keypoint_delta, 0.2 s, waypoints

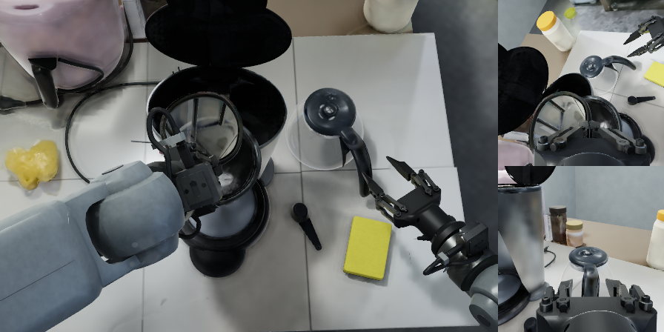R 223 1082 393, -50 37 78, 84 -2 54, 53. L -42 861 322, 27 81 52, 39 41 -83, 3. Camera 1244, 0 94 35, 100 0 0

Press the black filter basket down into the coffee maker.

R501505498498501499506503501 L506502498498498504502502496
